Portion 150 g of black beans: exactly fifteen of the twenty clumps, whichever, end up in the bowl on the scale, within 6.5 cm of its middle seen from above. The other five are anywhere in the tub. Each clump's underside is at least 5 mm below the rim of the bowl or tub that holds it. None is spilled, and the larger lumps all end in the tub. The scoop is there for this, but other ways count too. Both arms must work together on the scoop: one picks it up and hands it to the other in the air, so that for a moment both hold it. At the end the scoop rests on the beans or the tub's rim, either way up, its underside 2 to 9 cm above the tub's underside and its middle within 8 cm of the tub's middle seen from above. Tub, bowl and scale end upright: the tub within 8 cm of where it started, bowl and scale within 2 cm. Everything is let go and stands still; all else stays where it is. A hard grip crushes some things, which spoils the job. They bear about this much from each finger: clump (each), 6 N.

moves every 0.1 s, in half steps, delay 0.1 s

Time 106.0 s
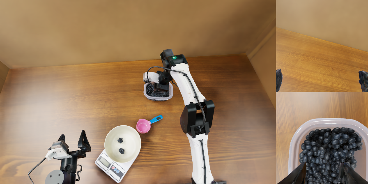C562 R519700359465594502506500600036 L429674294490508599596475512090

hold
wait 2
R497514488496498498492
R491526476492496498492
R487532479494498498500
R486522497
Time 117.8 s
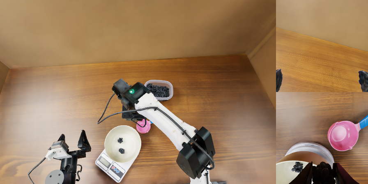C562 R492685312497600504600503499021 L429674294490508599596475512090

R492488423494504494500
R494488424494504494500
R498498424492504492500
R502504422490504491500
R508520428492504492500
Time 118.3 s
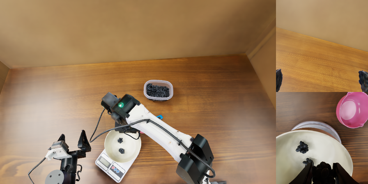C562 R487686298501600500600499500021 L429674294490508599596475512090

R511532435494504492500
R511540450496504494500
R510538466
R511532475
R509524480502504500500
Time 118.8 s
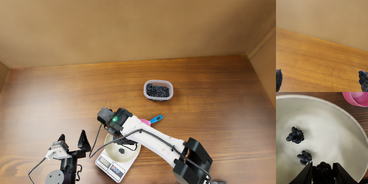C562 R486695288505600496600495499021 L429674294490508599596475512090

R505516484
R505512488502502502500
R505510490
R507510488502500500500
R507512488
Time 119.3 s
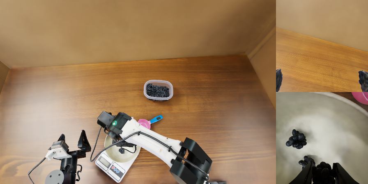C562 R484699288503600498600497498021 L429674294490508599596475512090

R509514486502500500500
R511512489
R515506489
R515500491
R513498491
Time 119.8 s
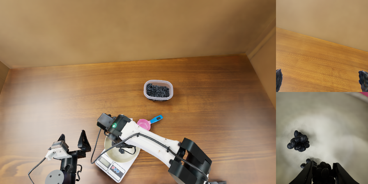C562 R483701288501600499600499498021 L429674294490508599596475512090

R515498491
R515498491
R510496493
R506492498
R502492500
R502496502
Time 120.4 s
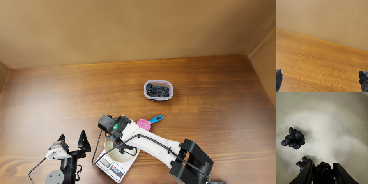C562 R484701286502600499600498498021 L429674294490508599596475512090

hold
hold
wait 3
R496498504502500502516
R490494507504500504516
R487472511506500506508
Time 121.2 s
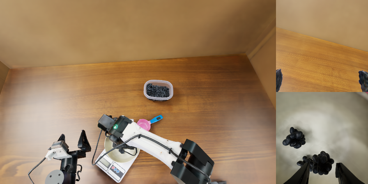C562 R484701286502600499600498498032 L429674294490508599596475512090

R483452517506500508500
R483432519506500508500
R481418521507500510500
R489418521506500508500
R495420524504500506500
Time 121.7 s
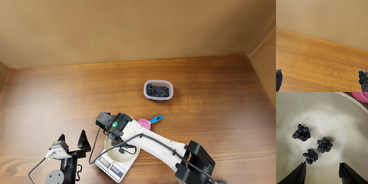C562 R483692287501600500600499498036 L429674294490508599596475512090

R506430534504504504500
R516440543504506502500
R529458558504514502500
R532472568506518500500
R532484572506520502500
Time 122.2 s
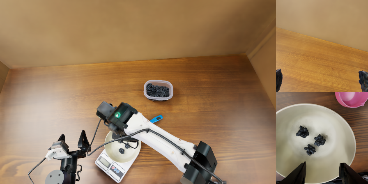C562 R487682292502600500600498492036 L429674294490508599596475512090

R528490576508520502500
R526494577508522502500
R524496579510524505500
R524502579510524503500
R524508579508526502500
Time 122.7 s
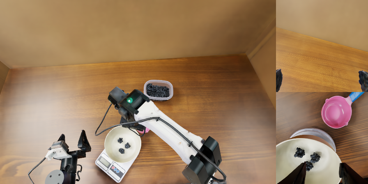C562 R494680304501600504598500478036 L429674294490508599596475512090

R524510581508526502500
R524514583508528502500
R524516583508528502500
R526516583506528502500
R526518581506528500500
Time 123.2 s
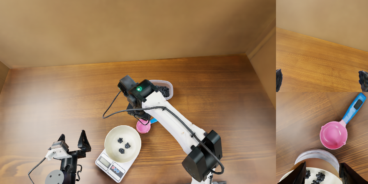C562 R500681316500600509592504462036 L429674294490508599596475512090

R526520583508528500500
R526524583508528502500
R528524582508528502500
R530526582508528502500
R530526584508528502500
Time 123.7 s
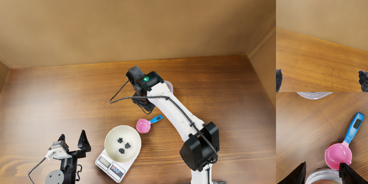C562 R505683329500599514585507447036 L429674294490508599596475512090

R530528584508528502500
R530528584508528502500
R532528584508528502500
R532528584508528502500
R534528582508530502500
